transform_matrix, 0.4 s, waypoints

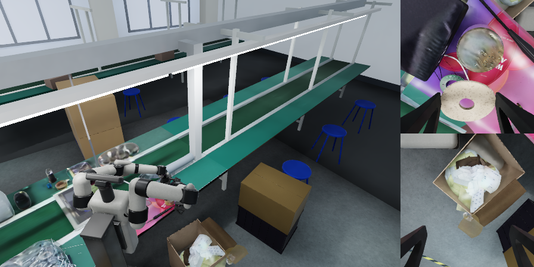R 267 -297 156, -1 0 -100, 100 -1 -1, 89. L 453 -136 128, 9 1 -100, -100 -1 -9, 57. Camera -748 -570 1439, 83 12 -55, 15 -99 0
right matrix: 0.011 1.000 -0.014 0.267 1.000 -0.011 -0.003 -0.297 -0.003 -0.014 -1.000 0.156; gripper: 0.089
left matrix: 0.008 -0.996 0.086 0.453 -1.000 -0.007 0.008 -0.136 -0.007 -0.086 -0.996 0.128; gripper: 0.057

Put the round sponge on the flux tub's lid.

right matrix: 0.010 1.000 -0.015 0.267 1.000 -0.010 -0.003 -0.297 -0.003 -0.014 -1.000 0.157
left matrix: -0.104 -0.991 0.083 0.445 -0.995 0.104 -0.005 -0.155 -0.004 -0.083 -0.997 0.082; gripper: 0.046
